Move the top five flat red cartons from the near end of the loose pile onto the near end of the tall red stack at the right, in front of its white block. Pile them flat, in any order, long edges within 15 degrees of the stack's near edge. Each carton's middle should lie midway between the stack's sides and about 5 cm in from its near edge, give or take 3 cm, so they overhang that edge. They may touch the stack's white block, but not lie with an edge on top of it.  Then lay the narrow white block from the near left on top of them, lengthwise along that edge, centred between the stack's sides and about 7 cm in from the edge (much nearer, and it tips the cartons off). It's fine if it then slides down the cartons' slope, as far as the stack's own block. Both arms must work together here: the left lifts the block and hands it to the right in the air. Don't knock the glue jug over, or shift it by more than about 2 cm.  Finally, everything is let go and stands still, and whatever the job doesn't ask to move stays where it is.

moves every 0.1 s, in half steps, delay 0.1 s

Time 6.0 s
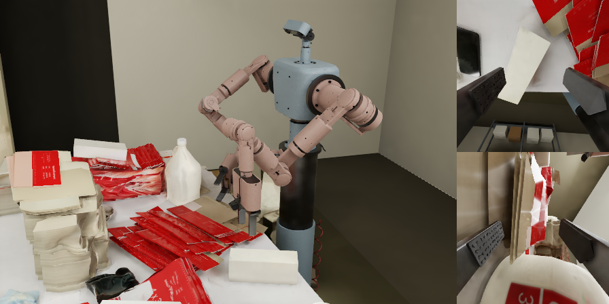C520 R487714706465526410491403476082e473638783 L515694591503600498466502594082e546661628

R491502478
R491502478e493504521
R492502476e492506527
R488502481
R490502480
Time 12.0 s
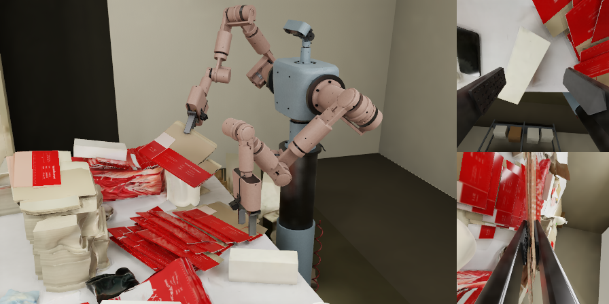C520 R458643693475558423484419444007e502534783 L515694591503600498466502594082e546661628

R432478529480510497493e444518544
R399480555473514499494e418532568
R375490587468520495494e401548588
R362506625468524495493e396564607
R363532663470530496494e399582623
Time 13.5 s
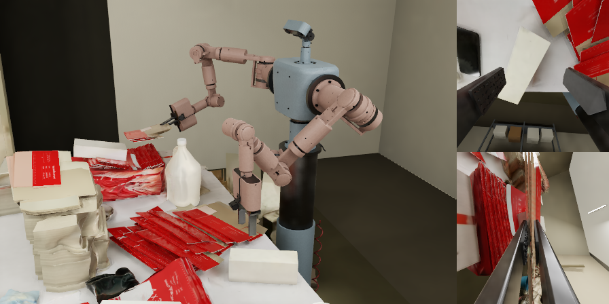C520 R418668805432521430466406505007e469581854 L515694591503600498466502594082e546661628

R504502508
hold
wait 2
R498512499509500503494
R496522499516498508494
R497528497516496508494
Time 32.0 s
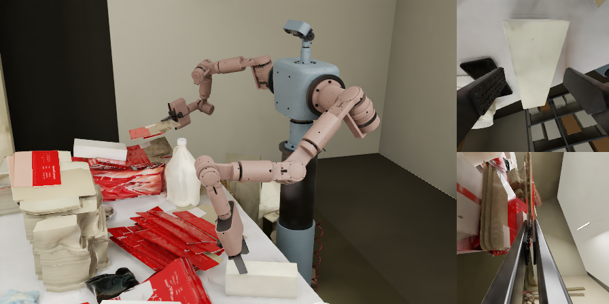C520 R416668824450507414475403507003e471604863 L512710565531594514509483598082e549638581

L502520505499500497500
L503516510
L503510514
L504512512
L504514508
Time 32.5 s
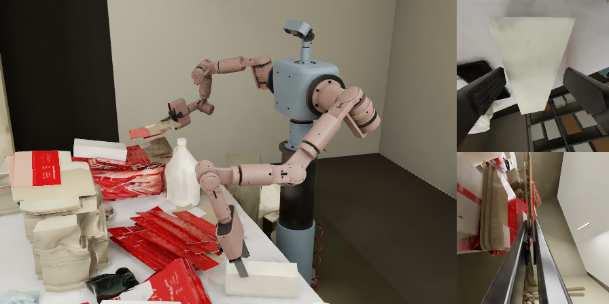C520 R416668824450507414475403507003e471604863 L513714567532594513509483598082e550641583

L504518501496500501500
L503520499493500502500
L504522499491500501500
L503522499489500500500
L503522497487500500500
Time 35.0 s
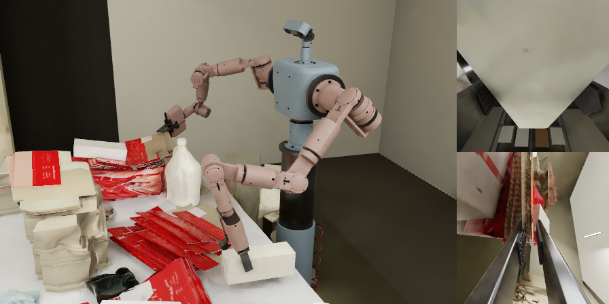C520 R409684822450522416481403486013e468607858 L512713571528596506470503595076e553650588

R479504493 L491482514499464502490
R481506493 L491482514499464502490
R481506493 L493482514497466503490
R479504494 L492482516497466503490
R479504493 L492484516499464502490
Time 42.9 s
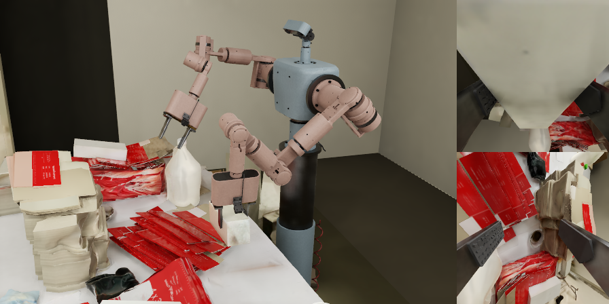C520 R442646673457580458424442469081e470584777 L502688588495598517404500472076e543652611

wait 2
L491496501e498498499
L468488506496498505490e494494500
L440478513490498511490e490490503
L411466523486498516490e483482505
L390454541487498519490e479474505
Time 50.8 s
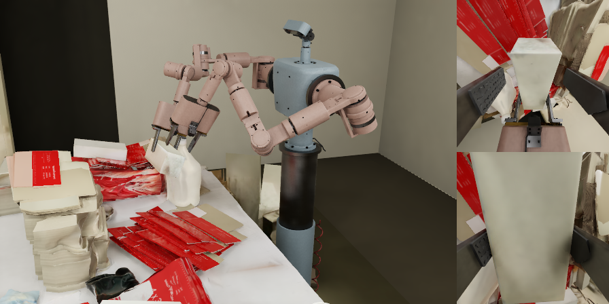C520 R435658674471587461416458467077e469594775 L453642650453588509416458466082e526623615

R488498509e499502504
R459498532504504501490e493504514
R421498565508508501490e487504525
R389500603511510500490e480506539
R374504638512512496490e474508554
R368512672515514493490e473510565
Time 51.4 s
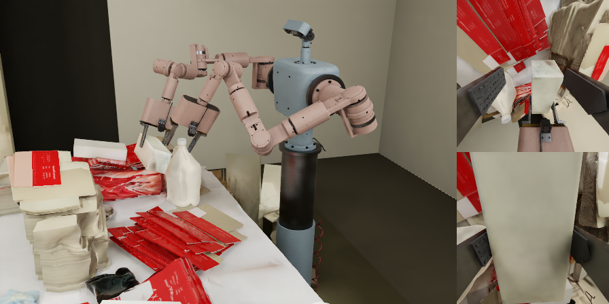C520 R418657689470590468415460467077e467594781 L453642650453588509416458466082e526623615

R376520698517514487490e475510570
R395526717517512483490e477510575
R423532725513510477490e479510582
R450538722509508476490e482508585
R478540709507506475490e486508580
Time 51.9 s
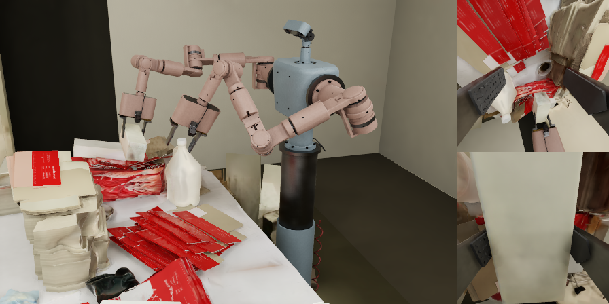C520 R392663743481597484408477468077e461597799 L453642650453588509416458466082e526623615

R499536691503504474490e491506573
R517530661499502474490e495506562
R524524628497502478490e498504554
R523518591495502483490e500504542
R518510551497500490490e501502528
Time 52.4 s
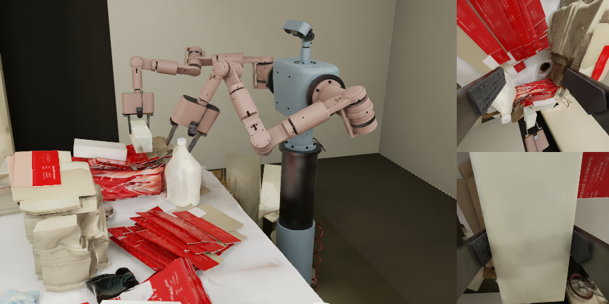C520 R393671785502599485405497469077e459598815 L453642650453588509416458466082e526623615

R508504520e502502513
R502502505
hold
hold
hold
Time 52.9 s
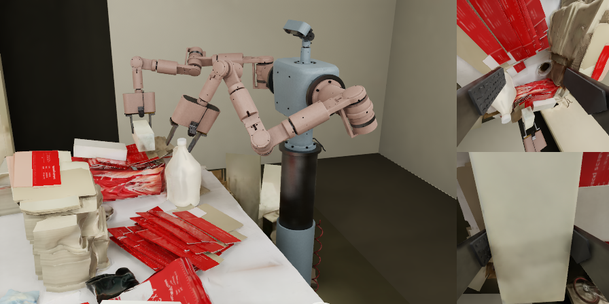C520 R394672789504599484405499469077e459599818 L453642650453588509416458466082e526623615

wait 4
R501512498
R500522494
R500526494
R499524496498502499490
R499520497
R501516498
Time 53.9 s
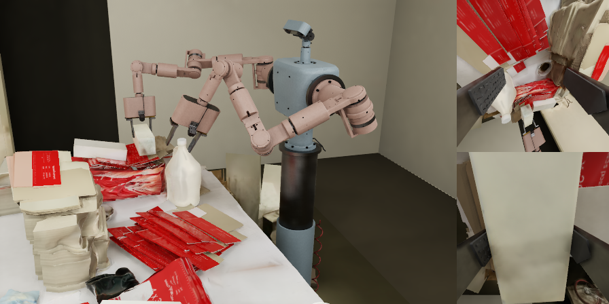C520 R395677788505598483405500469077e459602818 L453642650453588509416458466082e526623615

R500516500
R500516500
R499510502500500500514
R499506502500500500506
R499504502
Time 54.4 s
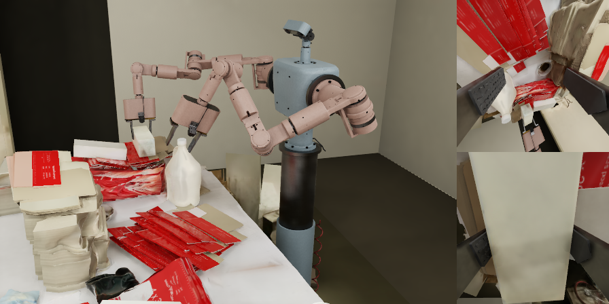C520 R394679787504598482405498469081e459603819 L453642650453588509416458466082e526623615

hold
hold
hold
R500490500
R496478499
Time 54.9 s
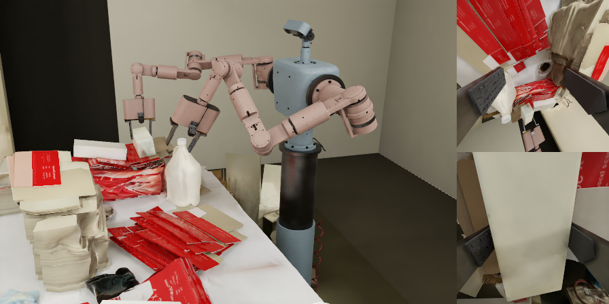C520 R394679787504598482405498470083e459603818 L453642650453588509416458466082e526623615

R497472497
R495470496
R498472499
R500472500
R502472501
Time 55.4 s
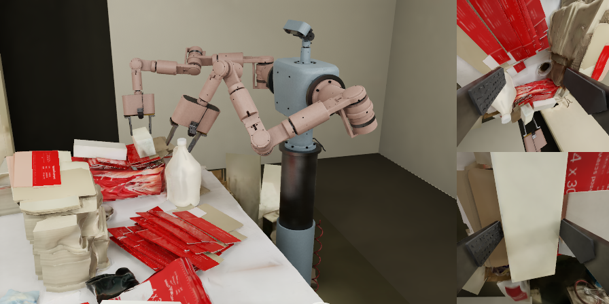C520 R394673787505598482405499469083e459596815 L453642650453588509416458466082e526623615

R502470501
R501472503
R503472503
R505472504
R505474504
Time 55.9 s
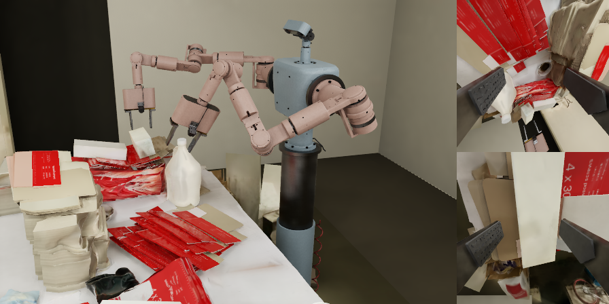C520 R395665787505598482405499469083e459594816 L453642650453588509416458466082e526623615

R505474504
R506474502
R501484503
R499496502
hold
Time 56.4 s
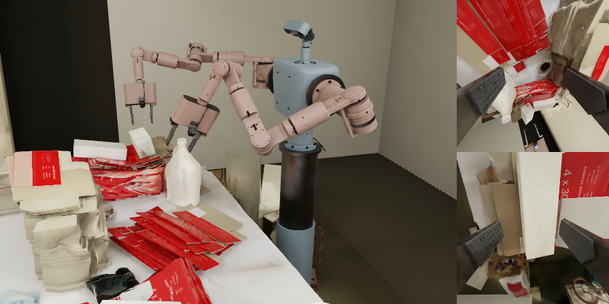C520 R396660787505598482405499469083e459593819 L453642650453588509416458466082e526623615

hold
hold
hold
hold
hold
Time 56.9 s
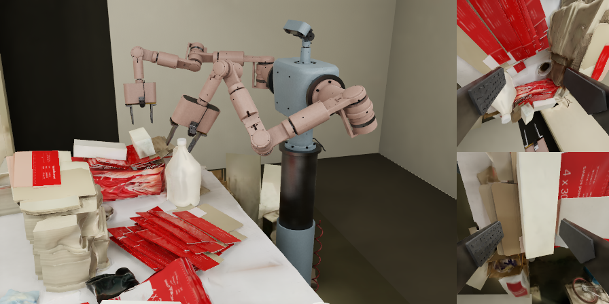C520 R396660788504598482405499469083e459593819 L453642650453588509416458466082e526623615

hold
hold
hold
hold
hold
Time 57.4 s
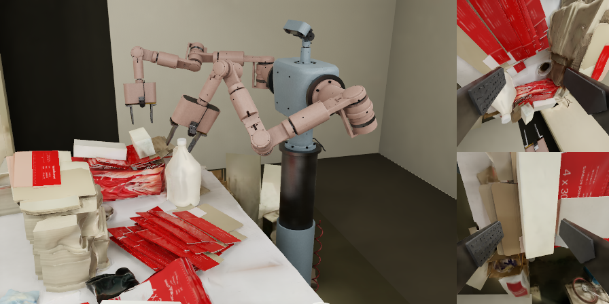C520 R396660788504598482405499469083e459593819 L453642650453588509416458466082e526623615

hold
hold
hold
hold
hold
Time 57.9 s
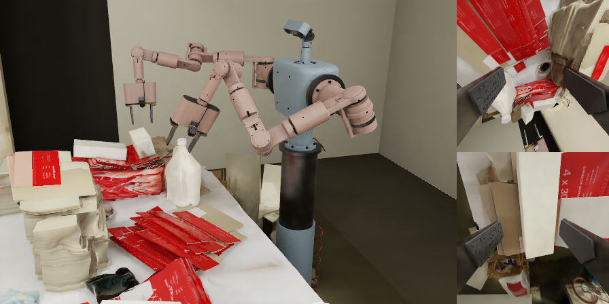C520 R396660788504598482405499469083e459593819 L453642650453588509416458466082e526623615

done
